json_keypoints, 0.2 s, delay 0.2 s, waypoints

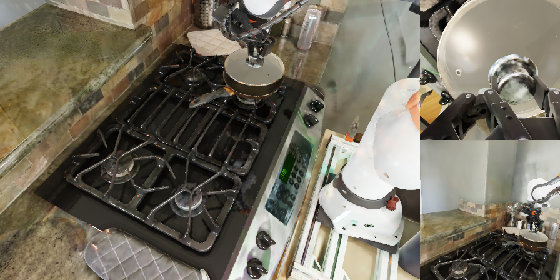R 392 -233 173, -9 -15 -99, 86 -50 0, 44. Camera 189 482 685, 28 -55 -79, -89 -45 0
{"arm": {"points": [402.6, -215.6, 291.5, 364.5, -216.9, 173.4, 419.6, -249.1, 173.2]}}

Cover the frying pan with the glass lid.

{"arm": {"points": [400.3, -215.9, 279.2, 379.8, -227.6, 160.9, 400.7, -239.7, 161.0]}}
